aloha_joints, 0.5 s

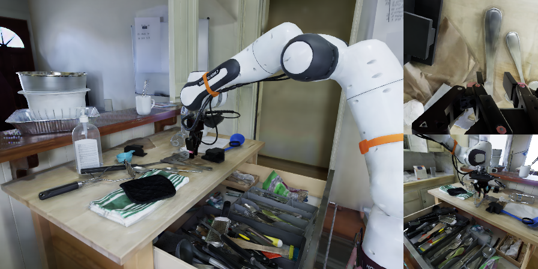R joints -7 29 -1 -92 2 125 -29, 697 -90 60, 7 1 -100, -35 94 -2, 34. Camera 26 629 430, 63 -73 -28, -75 -66 1
[-0.117, 0.501, -0.022, -1.602, 0.029, 2.176, -0.513, 0.38]

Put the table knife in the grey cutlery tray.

[-0.104, 0.555, -0.028, -1.541, 0.019, 2.162, -0.495, 0.39]
